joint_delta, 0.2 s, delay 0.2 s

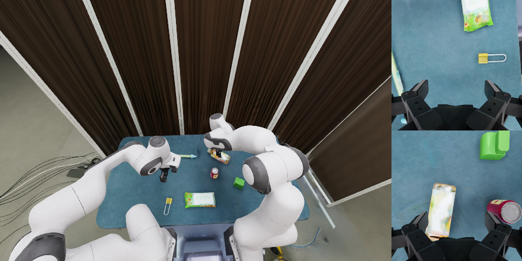R joints 0 12 14 -124 -16 124 94, 507 -164 157, -14 -22 -97, -90 43 3, 85. L joints 120 56 -131 -160 42 110 13, 317 196 241, 1 0 -100, -98 21 -1, 85. Camera -87 46 1128, 63 -2 -77, -3 -100 0

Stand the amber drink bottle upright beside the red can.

R531603487609468459582500 L520511496529490469459501
